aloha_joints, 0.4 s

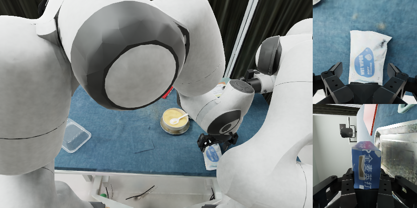R joints -19 55 -18 -84 63 69 -106, 552 -346 104, -8 97 -22, 1 -22 -97, 36. L joints -67 25 5 -126 -6 151 -109, 262 -239 45, -1 0 -100, 12 -99 0, 85. Camera -129 4 686, 71 -1 -71, 1 -100 2
[-1.166, 0.431, 0.090, -2.200, -0.100, 2.628, -1.907, 1.00, -0.332, 0.955, -0.307, -1.467, 1.107, 1.202, -1.846, 0.42]

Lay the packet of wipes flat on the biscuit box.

[-1.167, 0.447, 0.081, -2.185, -0.080, 2.629, -1.869, 1.00, -0.332, 0.955, -0.307, -1.467, 1.107, 1.202, -1.846, 0.00]
